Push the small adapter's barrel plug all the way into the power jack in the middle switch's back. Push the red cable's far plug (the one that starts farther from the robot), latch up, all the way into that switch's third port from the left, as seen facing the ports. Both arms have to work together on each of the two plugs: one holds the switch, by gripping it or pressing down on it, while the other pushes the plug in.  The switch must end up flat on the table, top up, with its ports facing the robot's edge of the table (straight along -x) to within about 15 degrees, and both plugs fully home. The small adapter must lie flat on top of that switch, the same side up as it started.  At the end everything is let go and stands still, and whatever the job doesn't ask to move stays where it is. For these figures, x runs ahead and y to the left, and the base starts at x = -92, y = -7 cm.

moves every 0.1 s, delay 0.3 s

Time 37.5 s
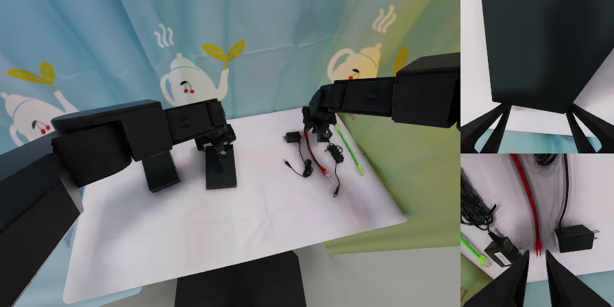C560 R572640354501600505400500510026e597538302 L487646341500600505405502469087e438561300

L545497490499529501500
L547497484499531501500
L546497479498531500500
L540497476499530500500
L539497471499531500500
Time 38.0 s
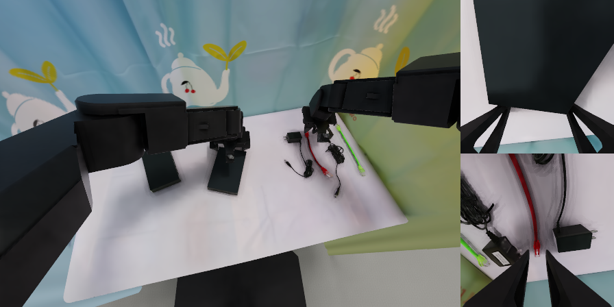C560 R572640354501600505400500510026e597538302 L501647337500600502400499506088e449557304

L536497464500532500500
L533497460500532500500
L527497454499532499500
L523497452499532499500
L500500500500500500500 B500500500
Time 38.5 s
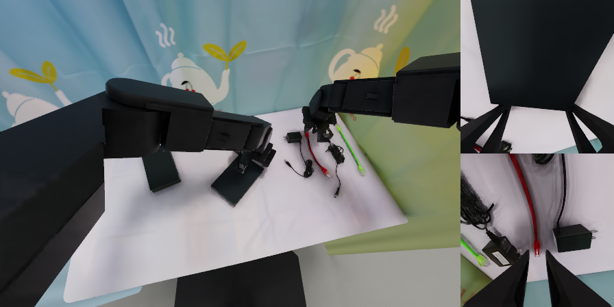C560 R572640354501600505400500510026e597538302 L519646326500600501416499555087e461553306

L500500500500500500500
L498499512
L498500500
L497499500
L497499500
